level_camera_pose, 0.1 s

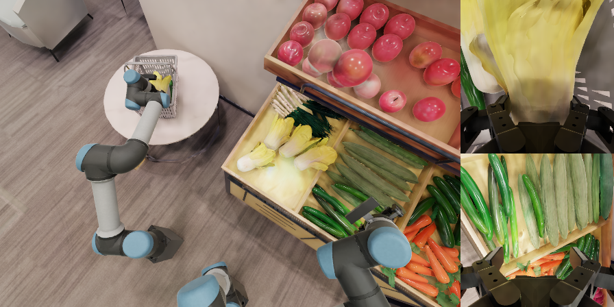R 469 748 70, 47 83 29, 66 -55 52, 85. L -446 1180 846, 19 95 24, 98 -16 -14, 64. Camera 1298, 0 93 37, 100 0 0
R617687267547583529566445552085 L388795461519595524598484486064

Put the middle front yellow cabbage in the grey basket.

R617687267547583529565445552085 L392800463529592527595470497025
